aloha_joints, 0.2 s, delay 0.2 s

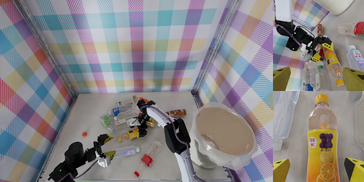R joints 28 129 108 -69 -32 -83, 345 -21 75, -25 48 -84, 92 38 -6, 81. L joints -31 35 22 -3 28 66, 195 101 215, 50 -83 -24, -56 -9 -82, 79. Camera -63 -51 888, 70 2 -71, 0 -100 -3
[-0.538, 0.616, 0.390, -0.044, 0.483, 1.152, 0.85, 0.491, 2.247, 1.883, -1.201, -0.559, -1.451, 0.87]

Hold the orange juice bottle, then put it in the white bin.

[-0.538, 0.616, 0.390, -0.046, 0.483, 1.152, 0.85, 0.466, 2.285, 1.757, -1.008, -0.554, -1.470, 0.87]
